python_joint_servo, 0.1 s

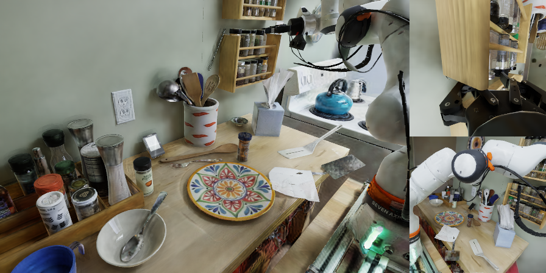R joints -44 44 -12 -56 89 80 -102, 671 -384 437, 67 72 -16, -73 68 1, 61. Camera 24 616 467, 64 -62 -46, -69 -73 3
arm.servo_j([-0.775, 0.771, -0.212, -0.973, 1.561, 1.392, -1.781])
arm.gripper.move(0.061)

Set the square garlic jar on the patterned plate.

arm.servo_j([-0.757, 0.752, -0.215, -1.000, 1.564, 1.429, -1.786])
arm.gripper.move(0.062)
